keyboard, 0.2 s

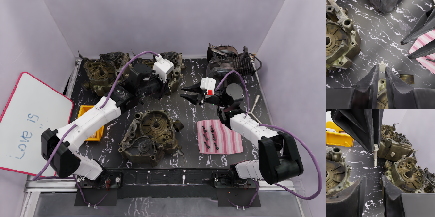R 85 686 490, -97 -8 25, 26 -37 89, 24. L 14 669 499, 67 42 61, 68 -1 -74, 9. Camera 949, 0 86 51, 100 0 0

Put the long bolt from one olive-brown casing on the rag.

R> x1 L> x9
